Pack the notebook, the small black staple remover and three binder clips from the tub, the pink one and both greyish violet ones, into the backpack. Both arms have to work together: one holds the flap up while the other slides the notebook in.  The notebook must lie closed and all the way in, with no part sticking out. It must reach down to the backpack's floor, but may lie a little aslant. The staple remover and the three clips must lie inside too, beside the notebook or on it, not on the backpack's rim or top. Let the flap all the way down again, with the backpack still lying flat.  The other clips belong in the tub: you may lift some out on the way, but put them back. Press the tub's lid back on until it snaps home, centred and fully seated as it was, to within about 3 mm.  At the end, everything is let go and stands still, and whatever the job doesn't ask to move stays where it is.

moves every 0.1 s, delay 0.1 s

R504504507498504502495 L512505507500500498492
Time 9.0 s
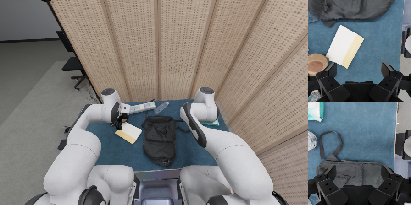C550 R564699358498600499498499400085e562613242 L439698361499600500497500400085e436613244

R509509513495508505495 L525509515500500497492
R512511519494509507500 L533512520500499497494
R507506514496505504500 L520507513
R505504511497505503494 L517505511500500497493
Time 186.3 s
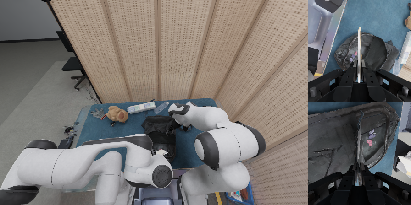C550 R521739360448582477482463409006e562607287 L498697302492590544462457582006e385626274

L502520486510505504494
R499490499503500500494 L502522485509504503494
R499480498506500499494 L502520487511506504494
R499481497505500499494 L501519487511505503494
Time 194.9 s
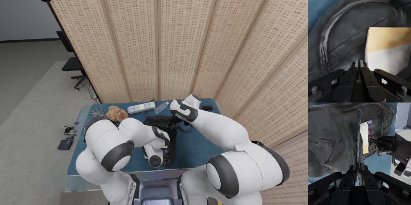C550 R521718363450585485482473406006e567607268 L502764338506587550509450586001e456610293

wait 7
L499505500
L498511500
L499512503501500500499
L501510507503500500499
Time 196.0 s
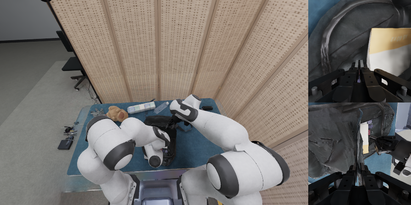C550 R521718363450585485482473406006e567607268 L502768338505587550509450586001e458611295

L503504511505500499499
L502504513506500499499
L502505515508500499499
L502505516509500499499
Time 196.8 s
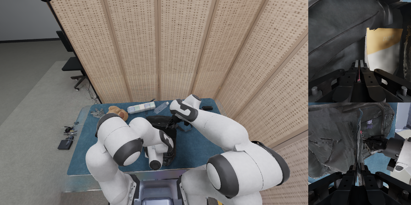C550 R521718363450585485482473406006e567607268 L503769351507574567508433574001e465614299

L502501507503500499499
L502501502
L500493491495500500499
L499486482490500501499
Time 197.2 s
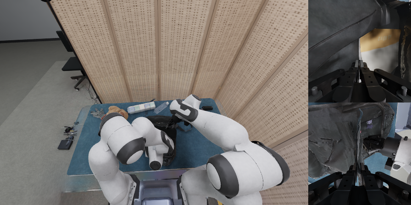C550 R521718363450585485482473406006e567607268 L504769351507574567508433574001e463614298

L498475478488500501514
L496473480488500502500
L496470481489500502519
L496465483490500502510
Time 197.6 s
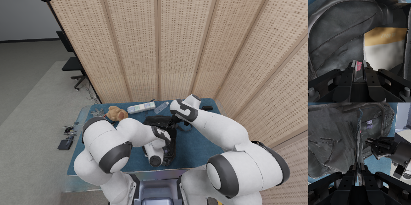C550 R521718363450585485482473406006e567607268 L504758342507585553509447584016e450609288

L496462483490500502524
L495463482489500502518
L497478488493500502517e461501478
L499491493497500501508e480501492
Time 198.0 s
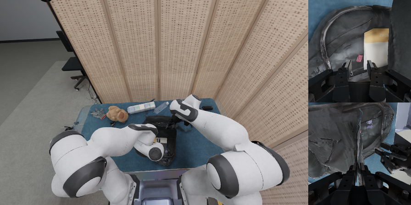C550 R521718363450585485482473406006e567607268 L503744336506590542510457590040e433607276

L499501497
L500503500
hold
hold
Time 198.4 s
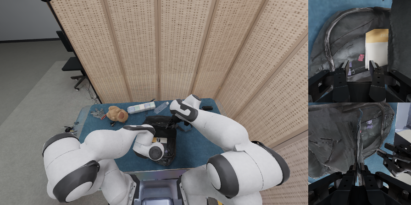C550 R521718363450585485482473406006e567607268 L503744336505591542510458590040e429607273

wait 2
R500510496 L490494502498493499505
R500520493 L481488504497486497505
R500528492 L476483505496485497508
R500526494499500500494 L476484503496486497505
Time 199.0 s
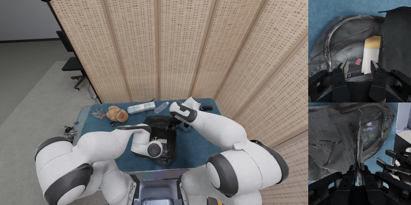C550 R521726360450585485481472406006e566607272 L495739338501592539490461592047e415611273

R500524499497500501494 L478485504496486497508
R501525501495500502494 L478484504496484497505e420534534
R501527504494500502494 L477484504496484497508
R501526505494500502494 L477485505496485497505
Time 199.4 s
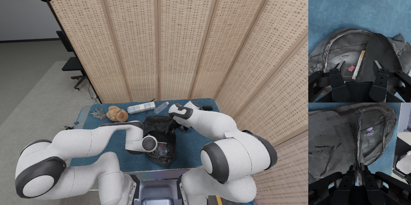C550 R521736359448583480482466408006e563607280 L487734339498594534470467589055e394620276

R501513504496500501494 L479487504497487497508e458533500
R500502502 L483489502497489498505e467529498
R500498499 L487491501498491498500
L493495501499495499500
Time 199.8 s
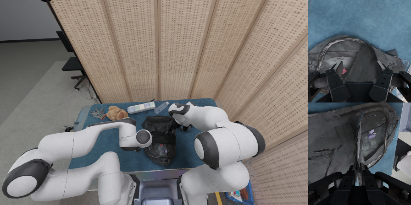C550 R521739360448582477482463409006e562607288 L479729341496595531452471583063e378632275

L493496500499496499505
L493496499499496499505
L493495500498496500500
L494496500498496500500e494507497
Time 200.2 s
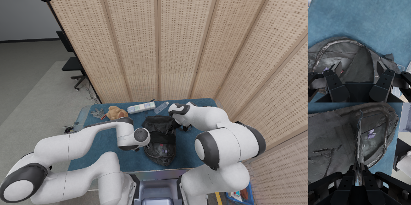C550 R521739360448582477482463409006e562607287 L477727341496596529448473581068e376635272

L495496501499496499500
L494495501499496499500
L493496500499496499500
L496497499
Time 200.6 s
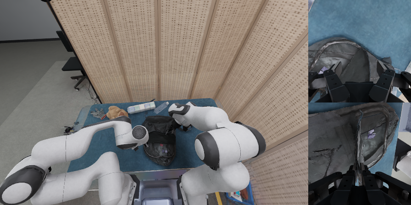C550 R521739360448582477482462409006e562607287 L474725342496596528442475577068e374637271

Le497503503
L500500498e498502504
hold
hold
